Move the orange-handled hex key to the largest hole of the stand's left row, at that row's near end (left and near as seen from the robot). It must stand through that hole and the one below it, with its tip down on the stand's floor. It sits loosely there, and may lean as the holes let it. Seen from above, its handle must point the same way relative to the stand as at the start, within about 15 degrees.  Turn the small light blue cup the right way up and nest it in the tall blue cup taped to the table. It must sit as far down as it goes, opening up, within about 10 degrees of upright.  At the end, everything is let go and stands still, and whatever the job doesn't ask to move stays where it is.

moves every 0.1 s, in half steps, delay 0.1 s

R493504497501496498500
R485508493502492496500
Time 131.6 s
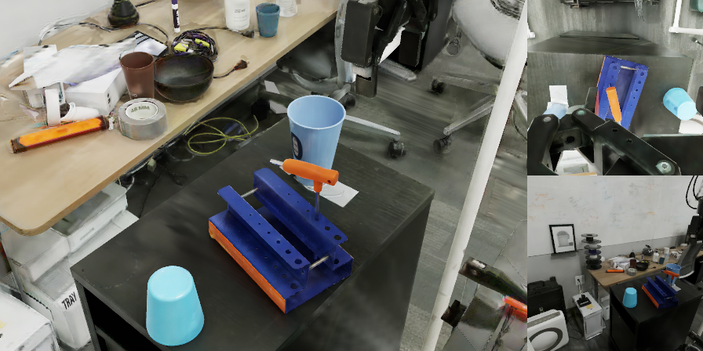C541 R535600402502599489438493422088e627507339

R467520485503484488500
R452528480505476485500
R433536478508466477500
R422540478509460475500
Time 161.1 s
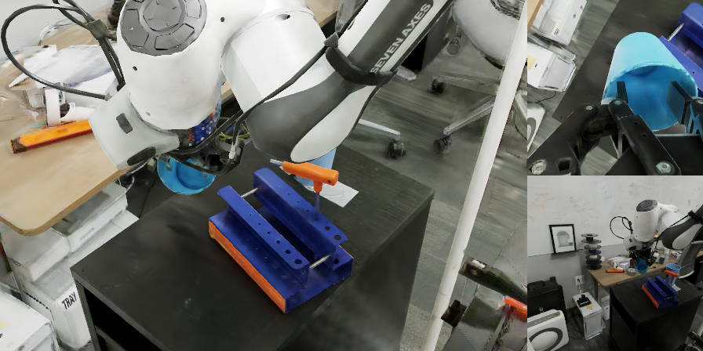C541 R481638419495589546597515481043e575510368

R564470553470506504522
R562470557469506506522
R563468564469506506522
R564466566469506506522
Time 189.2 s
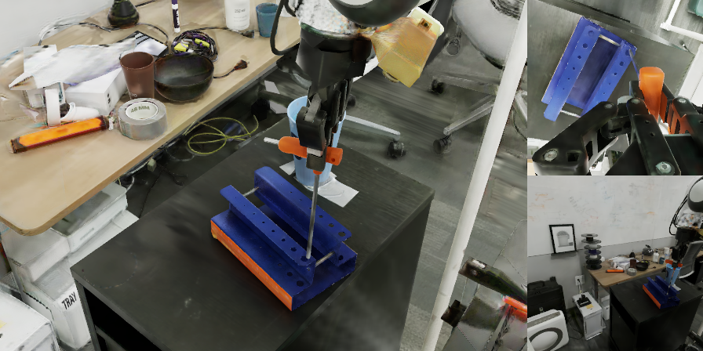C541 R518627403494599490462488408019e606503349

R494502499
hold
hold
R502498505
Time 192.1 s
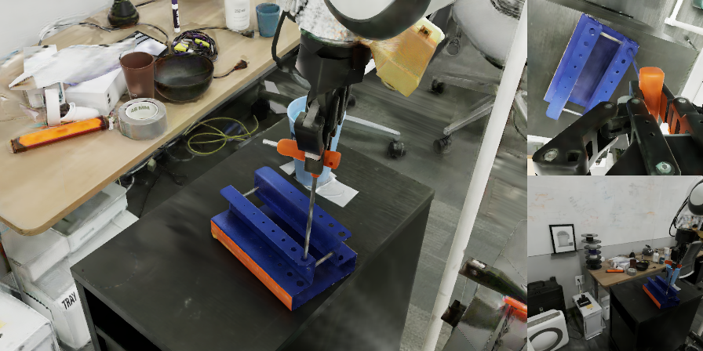C541 R518628403493599492461490408019e606503349

hold
R498502499
hold
hold
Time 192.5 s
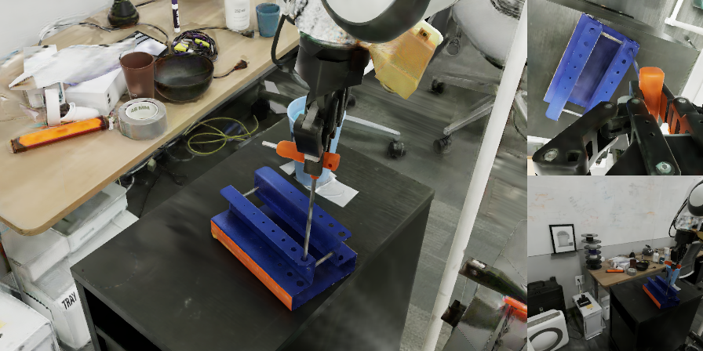C541 R517629403493599492461490408019e605503349

R498502499
hold
R498504499
R498506499
R499508497
R499508497
R499506497
R501504498
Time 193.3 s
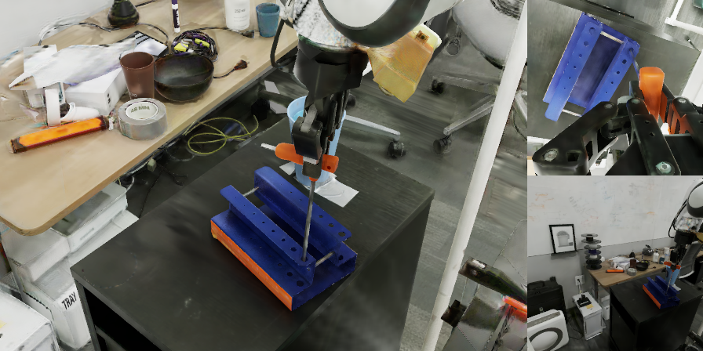C541 R517630403493599492461490408019e605503350

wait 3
R499504497
R499510497
R497516497
R498520495
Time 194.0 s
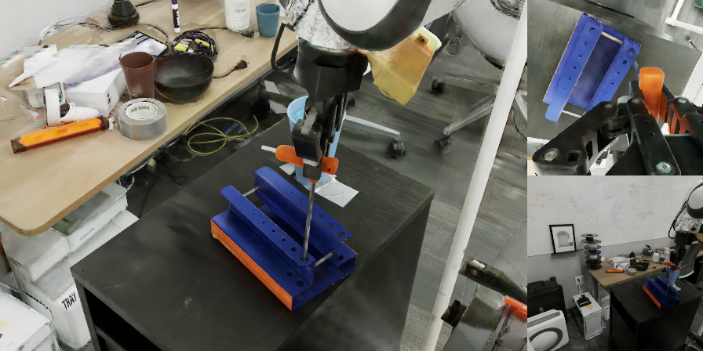C541 R517631403493599492461490408019e604503350

R496524494
R495524496
R495518496
R495516496
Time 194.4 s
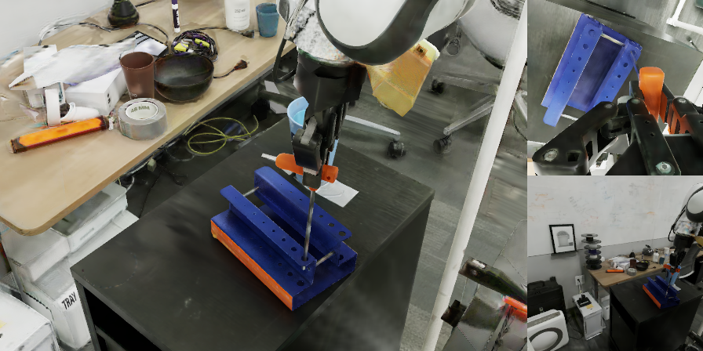C541 R517634403493600493461491408019e602503352

R495516496
R494516493
R494516493
R494514493
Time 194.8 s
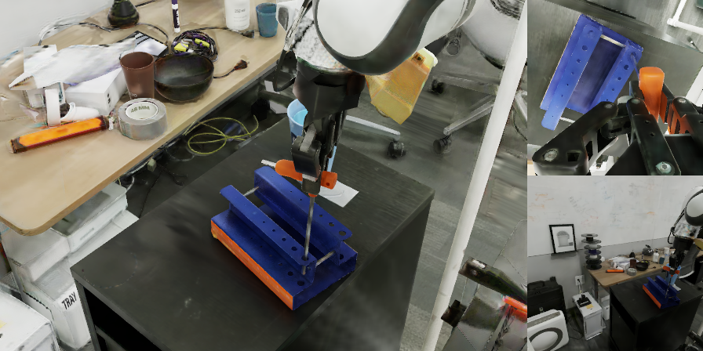C541 R517636403494600493461491408019e601503353

R494510495
R495506496
R495502496
R495500496
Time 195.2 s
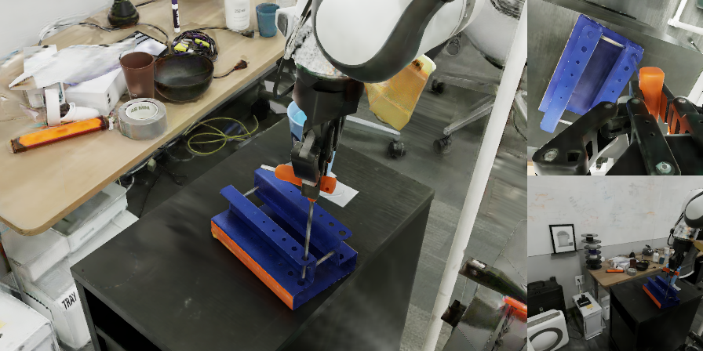C541 R517638403494600493461491408019e600503354

R495500496
R495500496
R495500496
R496500494
R497500497
hold
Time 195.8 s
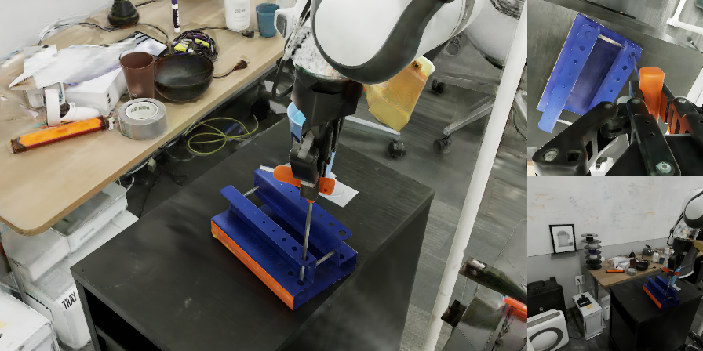C541 R517638402493599492461490408019e600503354

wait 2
R501502503
R500502504
R501504503
R501506503
R501506503
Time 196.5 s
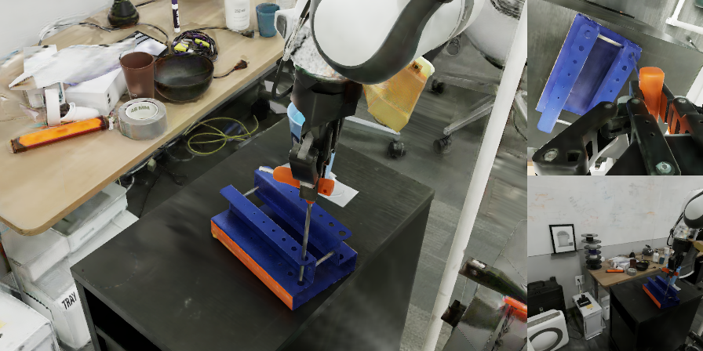C541 R516638403493599492461490408019e600503354

R502506501
R502504501
R502504501
R502504501
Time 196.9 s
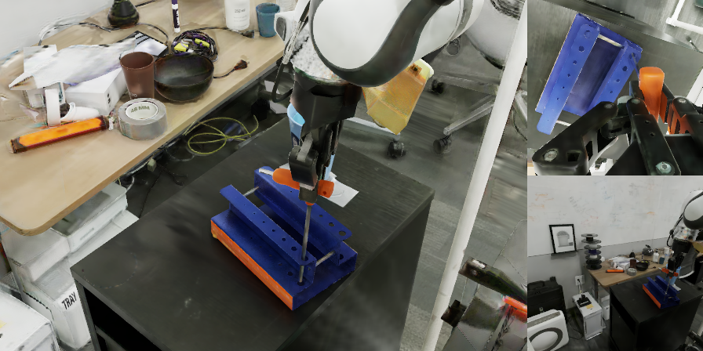C541 R516639403493599492461490408019e599503355

R502504501
hold
R502504501
hold
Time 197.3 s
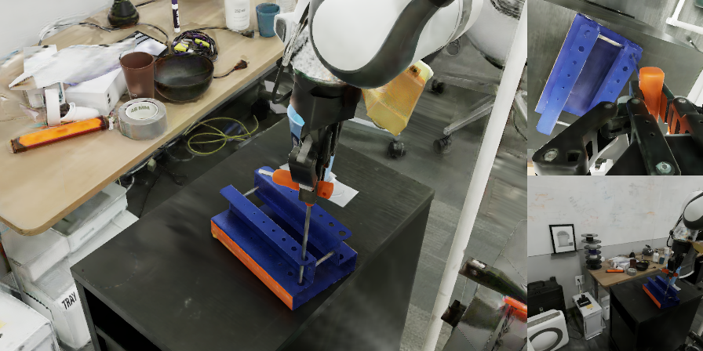C541 R516640403493599492461490408019e599503355

R502504501
hold
R501504498
R501504498
R501506498
R500508500
